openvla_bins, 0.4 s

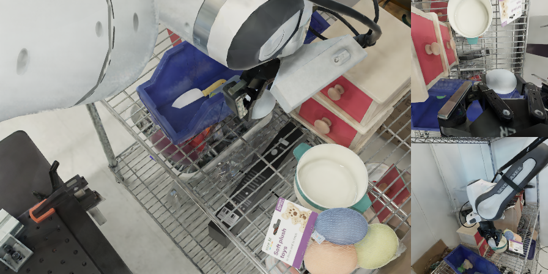R 86 -53 809, 0 49 87, -77 55 -31, 56. Camera 885, 0 -45 -89

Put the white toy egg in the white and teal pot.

199 177 136 139 147 118 82
